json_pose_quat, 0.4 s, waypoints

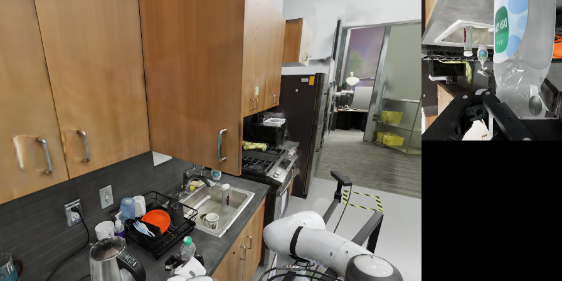R 357 191 156, 41 -86 -31, 90 43 -1, 55. Camera -34 741 802, 45 -85 -27, -88 -47 0
{"arm": {"position": [0.357, 0.191, 0.156], "rotation": [0.495, 0.430, 0.686, -0.316], "gripper": 0.055}}

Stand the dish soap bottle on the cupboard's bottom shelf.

{"arm": {"gripper": 0.010}}
